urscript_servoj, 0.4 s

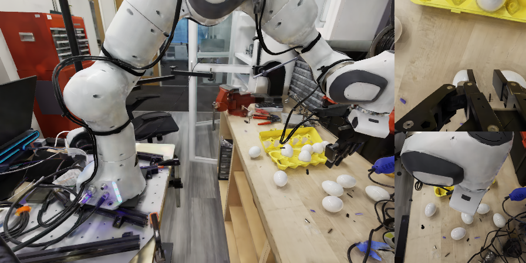R joints 6 37 -7 -91 16 127 60, 691 29 97, -2 15 -99, 94 34 3, 28. Camera 226 -481 478, 2 88 -47, 100 -1 2
servoj([0.1004, 0.6470, -0.1242, -1.5917, 0.2844, 2.2115, 1.0395])
rq_move(173)

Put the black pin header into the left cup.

servoj([0.1147, 0.7906, -0.1878, -1.3681, 0.1934, 2.1399, 1.1056])
rq_move(172)
